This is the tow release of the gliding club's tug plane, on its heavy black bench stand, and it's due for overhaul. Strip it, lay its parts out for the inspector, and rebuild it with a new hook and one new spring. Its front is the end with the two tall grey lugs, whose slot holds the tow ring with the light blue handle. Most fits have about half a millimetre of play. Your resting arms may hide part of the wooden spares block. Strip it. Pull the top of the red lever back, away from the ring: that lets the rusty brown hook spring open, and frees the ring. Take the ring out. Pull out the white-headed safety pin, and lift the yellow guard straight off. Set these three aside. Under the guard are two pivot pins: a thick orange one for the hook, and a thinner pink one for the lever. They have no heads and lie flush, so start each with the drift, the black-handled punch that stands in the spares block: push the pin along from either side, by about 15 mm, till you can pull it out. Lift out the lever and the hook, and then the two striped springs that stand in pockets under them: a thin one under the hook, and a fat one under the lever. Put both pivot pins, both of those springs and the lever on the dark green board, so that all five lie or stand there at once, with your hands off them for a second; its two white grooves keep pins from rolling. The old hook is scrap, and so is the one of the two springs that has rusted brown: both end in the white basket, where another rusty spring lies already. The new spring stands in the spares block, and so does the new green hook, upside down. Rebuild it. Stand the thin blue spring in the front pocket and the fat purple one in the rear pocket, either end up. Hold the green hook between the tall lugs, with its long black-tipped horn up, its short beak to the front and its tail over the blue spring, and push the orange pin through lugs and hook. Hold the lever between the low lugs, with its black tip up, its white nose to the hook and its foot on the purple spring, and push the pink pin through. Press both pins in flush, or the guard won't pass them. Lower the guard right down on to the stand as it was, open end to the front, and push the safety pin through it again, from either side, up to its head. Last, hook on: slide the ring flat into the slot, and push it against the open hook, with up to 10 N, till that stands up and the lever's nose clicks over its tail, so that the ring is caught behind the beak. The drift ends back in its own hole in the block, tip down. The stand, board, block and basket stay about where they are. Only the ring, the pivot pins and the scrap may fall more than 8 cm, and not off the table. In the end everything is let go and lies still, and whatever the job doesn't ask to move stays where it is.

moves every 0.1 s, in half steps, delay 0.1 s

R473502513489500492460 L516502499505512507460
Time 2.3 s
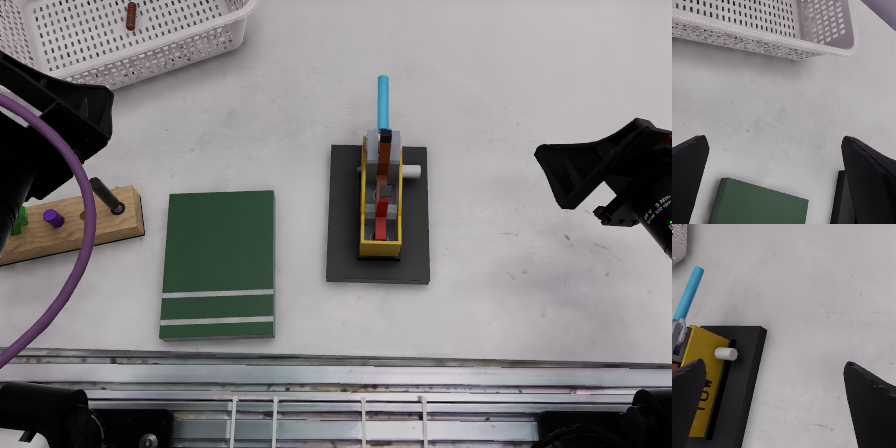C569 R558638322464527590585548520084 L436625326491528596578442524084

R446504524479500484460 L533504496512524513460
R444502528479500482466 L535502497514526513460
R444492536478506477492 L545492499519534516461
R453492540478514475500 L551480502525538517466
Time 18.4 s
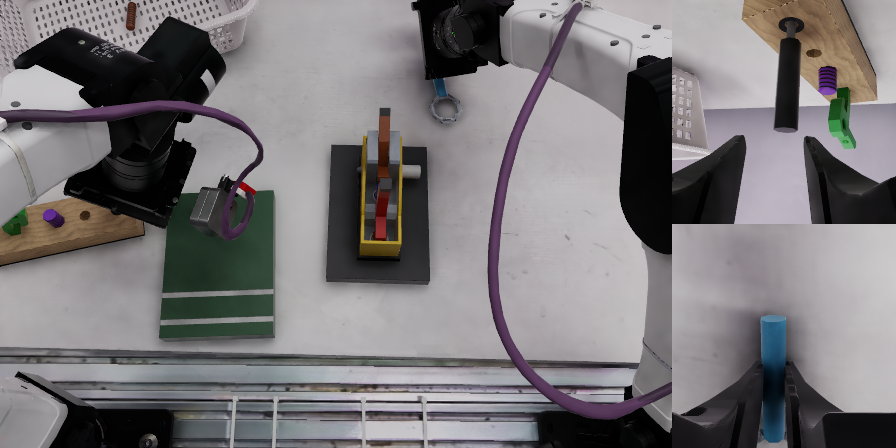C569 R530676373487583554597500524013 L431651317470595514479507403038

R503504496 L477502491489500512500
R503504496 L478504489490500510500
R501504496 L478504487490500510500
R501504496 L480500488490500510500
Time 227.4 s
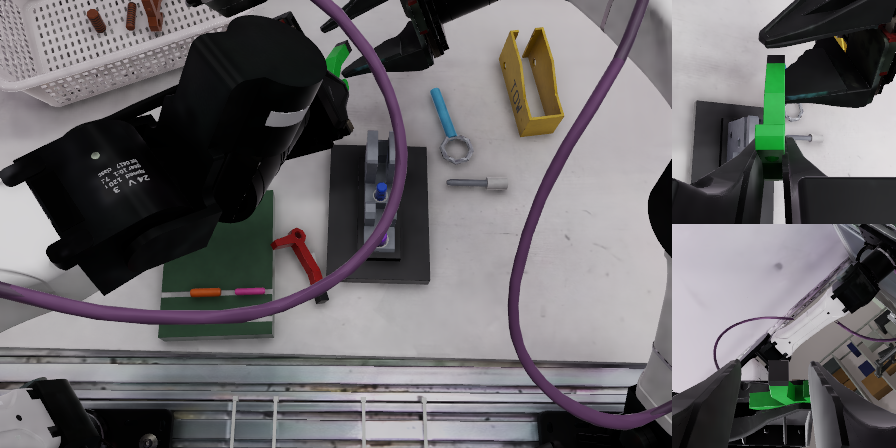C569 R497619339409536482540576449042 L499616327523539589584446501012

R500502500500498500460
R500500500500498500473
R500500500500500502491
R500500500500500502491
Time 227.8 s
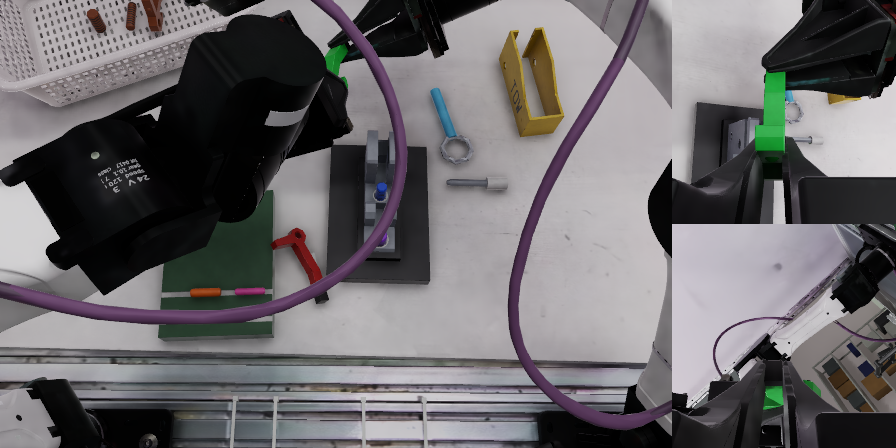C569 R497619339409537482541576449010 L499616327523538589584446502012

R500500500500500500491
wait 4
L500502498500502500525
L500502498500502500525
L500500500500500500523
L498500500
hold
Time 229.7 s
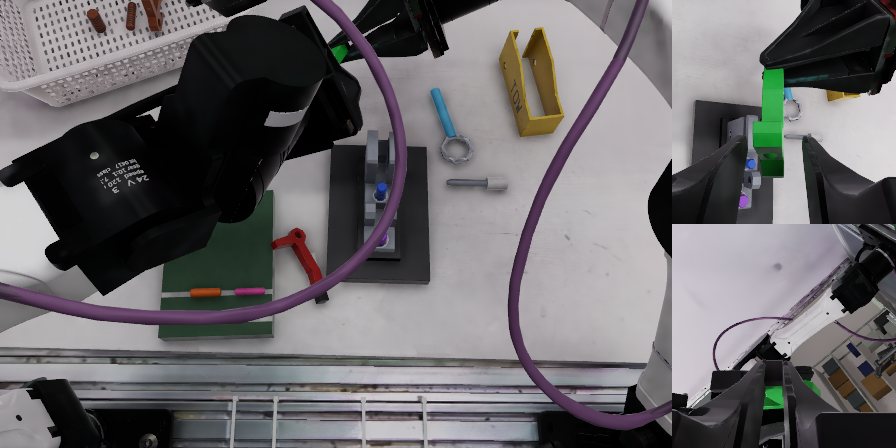C569 R497619339409537482541576449011 L499615326524539589584446501036

R513502498529492506491 L459496439505518505490
R517502495543490509491 L451528451506528513493
R520502494553488509491 L460550457506542520500
R520498494559486510491 L464562464510552522500
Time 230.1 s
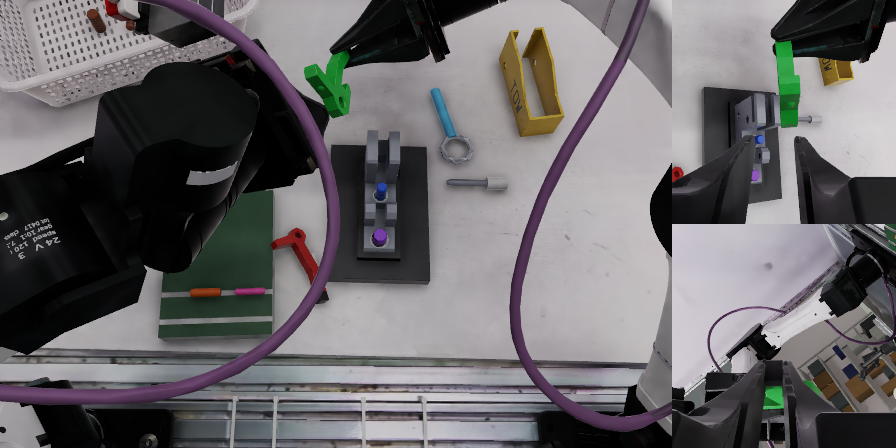C569 R498620337409537482541581457011 L492613317530535589584446493027

R519494498565486511491 L472556468512560521500
R518498500565486511491 L478546465517564518500
R520504500565486511491 L485540464519568516500
R522504504565488511491 L487542461519572516500
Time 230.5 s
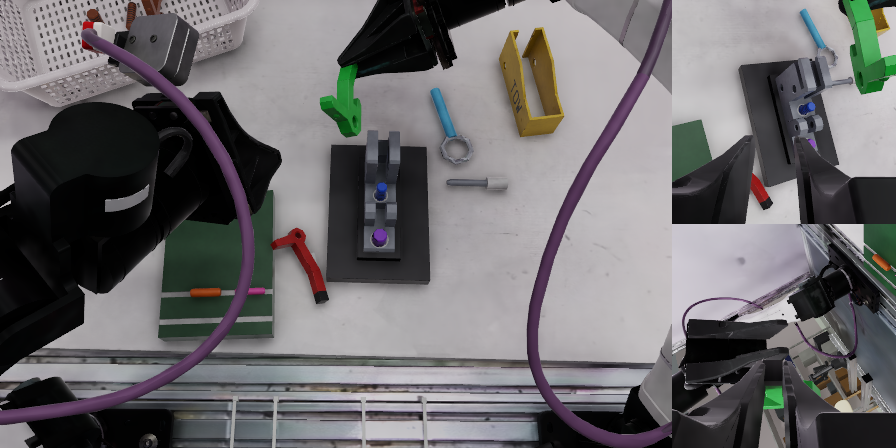C569 R499619334408536484539590482011 L482623312543537583586456475027

R521504506567488509491 L488544459519574516500
R523504509567488509491 L486546456519574516500
R523502509567488509491 L487546453518576514500
R523504509567488511491 L487546451518578514500
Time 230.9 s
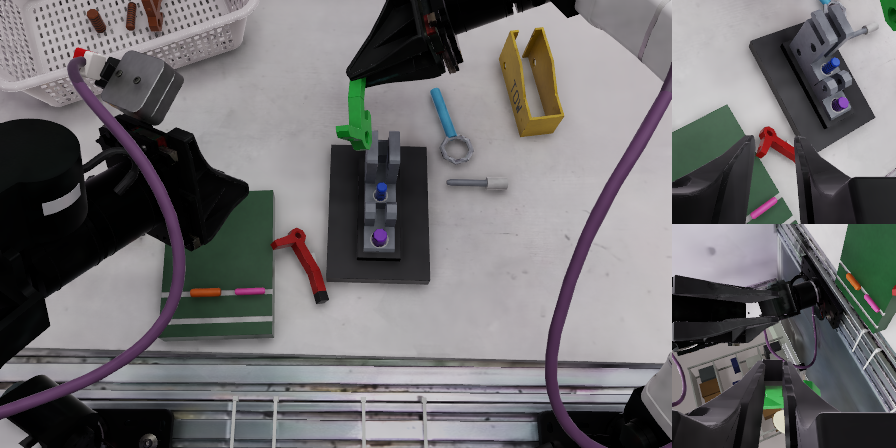C569 R501619332408536487535593508011 L475631309559536572581466452027

R523504509567488511491 L486550446518580514500
R522504511567488511491 L485558440515580515500
R520500512567488511491 L485560434513582515500
R520500512567488511491 L483560433512582513500
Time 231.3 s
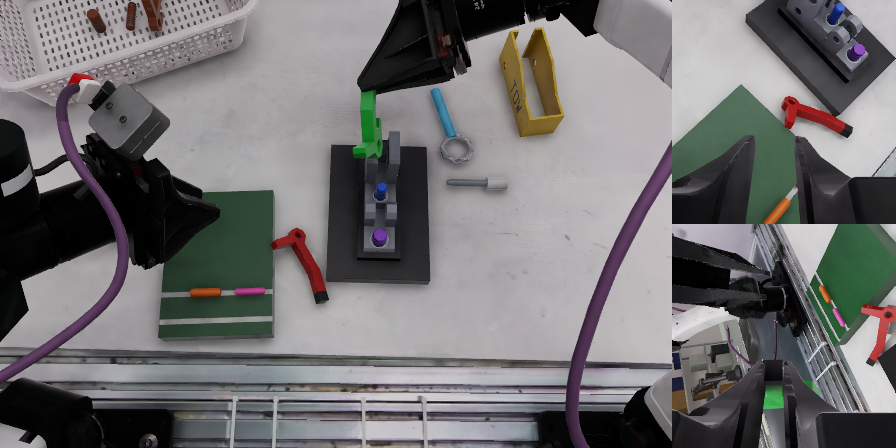C569 R504620330407534490529589534011 L468637305572537558568478430027

R520500510567488511491 L481562431510580512500
R520500510567488511491 L481558431511580508500
R521500508567488511491 L481544433513578505500
R520500510567488511491 L482532437518576502500
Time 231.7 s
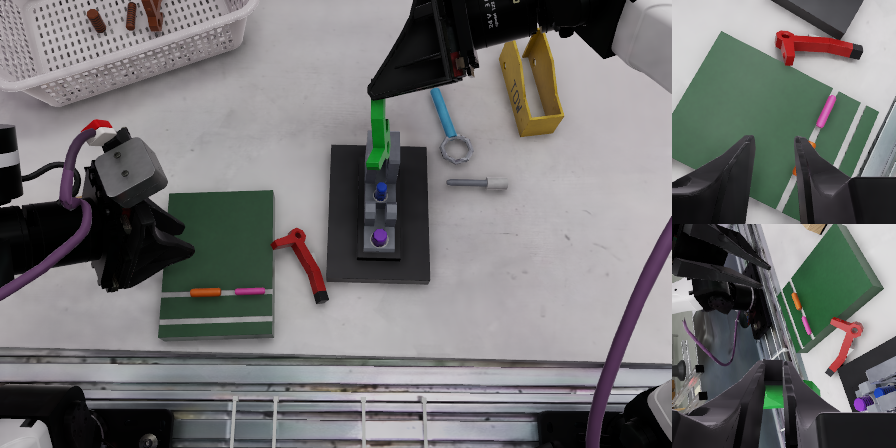C569 R506621328406533493523578558011 L460650299581547535547485413027

R518500510565486511491 L485528442519570498500
R514498513551490510491 L500512451516554493500
R512504513541488510491 L512510460513542488500
R510510510531488508491 L518508469511532486500
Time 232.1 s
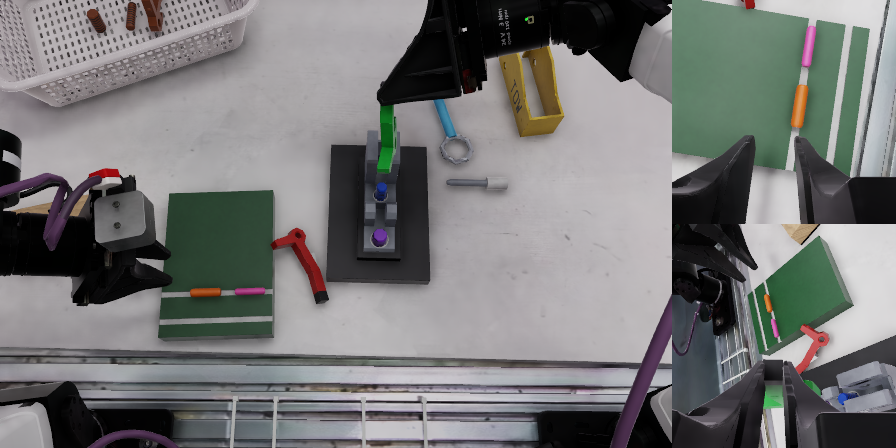C569 R508622327405531496517562576011 L454658293584552514520493402027

R511514508527486507491 L519514477507524487500
R509514508523488507491 L519516477499516485500
R507520505517488505491 L519510477494510487500
R507526505509488504491 L516502481494506487500
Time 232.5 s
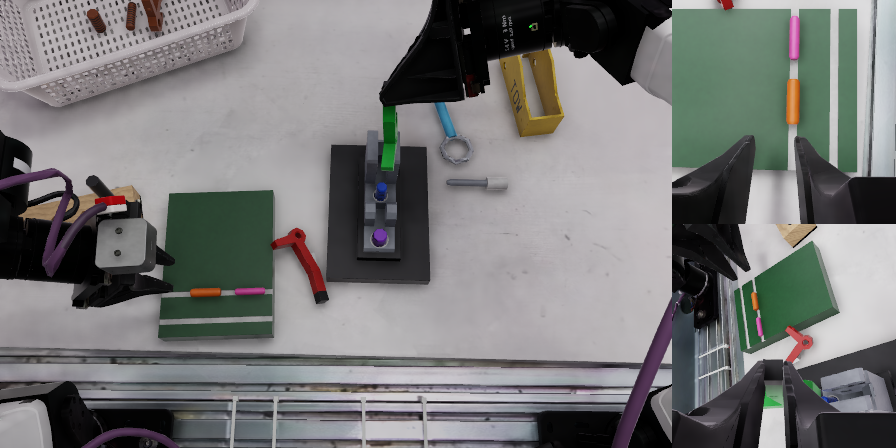C569 R509623328405530494512553584011 L454660292585552507509499400027

R507530505505488505491 L516498483493502486500
R507536505501488504491 L516498483493502486500
R507536507500490502491 L516498483491500486500
R507536505500490502491 L516498481491500486500
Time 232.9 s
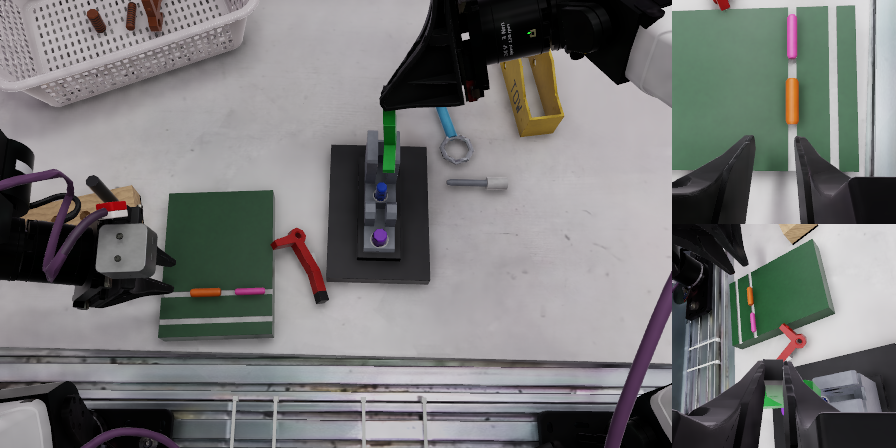C569 R509625327405529491507550586011 L454661292585552506507501400027

R507526505500492502491 L516496483491500486500
R507516507499494504491 L515492487492500488500
R507510507 L512492492494500491500
R506506509 L507494495495500493500
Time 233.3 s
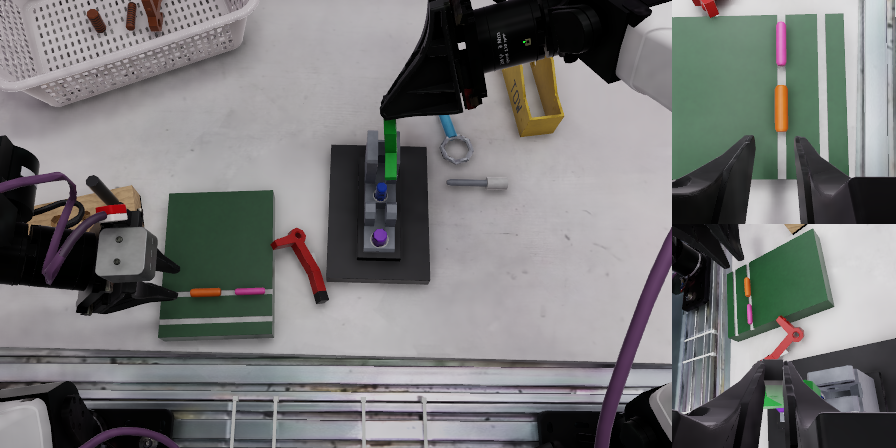C569 R509628327405530489505549587011 L456661290587549504506498400027

R504508509 L503496496
R504508509
R504506509
R503502507
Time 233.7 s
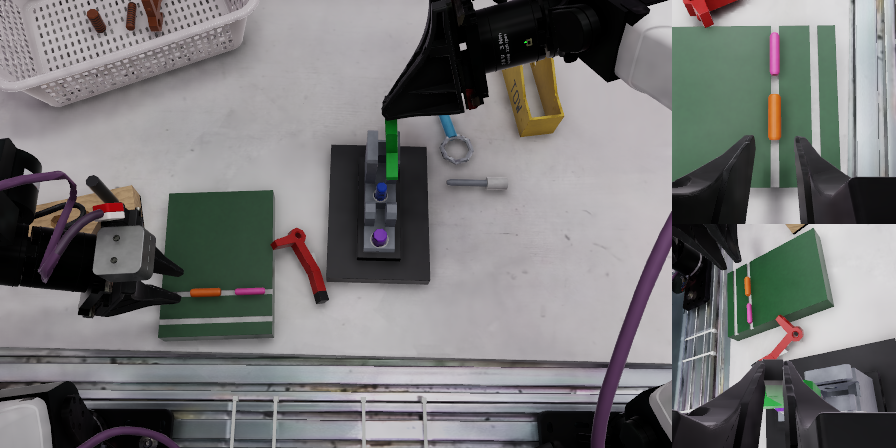C569 R510629328405529488504550586011 L457660289589546503506495400027

R499494504
R498492502 L497500504
R498496500
hold
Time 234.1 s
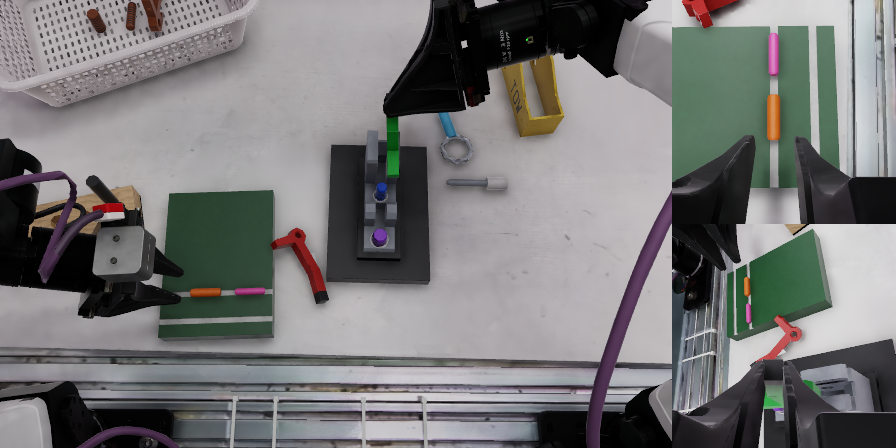C569 R510629328405528487503550586011 L457660289589546503506495400027

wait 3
R496502497 L505514505
R493504495 L509530506
R493508495 L513540507
R495510497 L516546503
R496514497 L517542505
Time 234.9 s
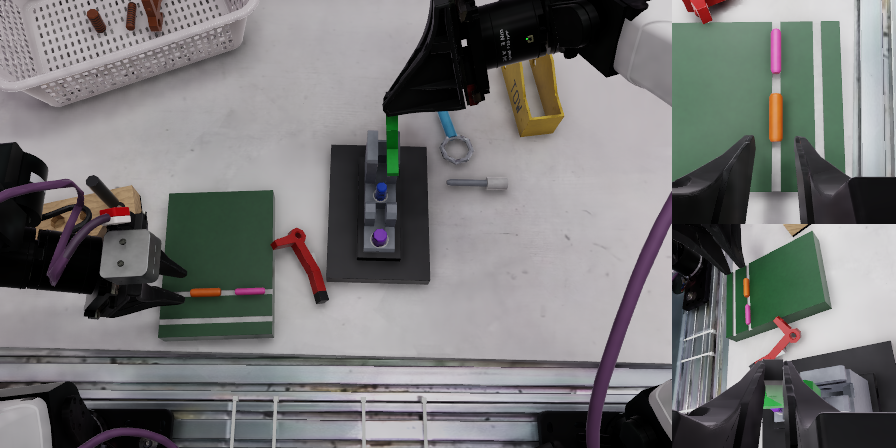C569 R510629329405527487503549587011 L458663290589546503506495400027

R497518495 L517540507
R497522493 L513528509
R497524493 L507518507
R497522493 L504508509
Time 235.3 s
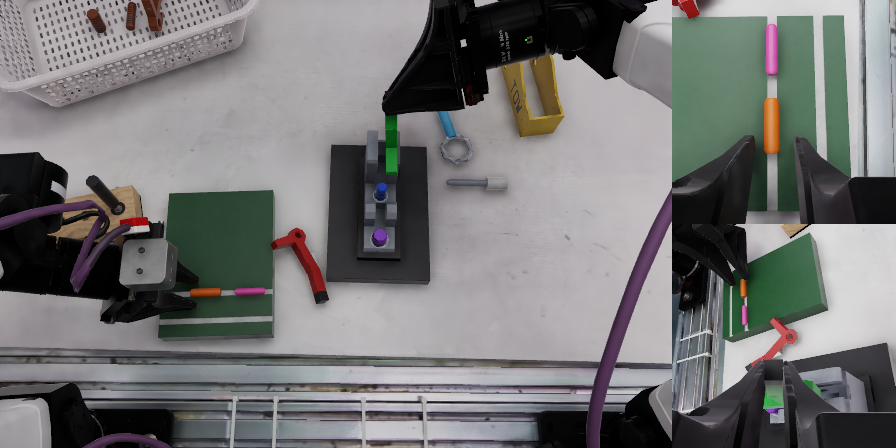C569 R510629329405527488502548588011 L459668290588547503506496400027

R499522494 L504506503
R497522493 L504506499
R497522493 L504506499
R497520493 L505506497
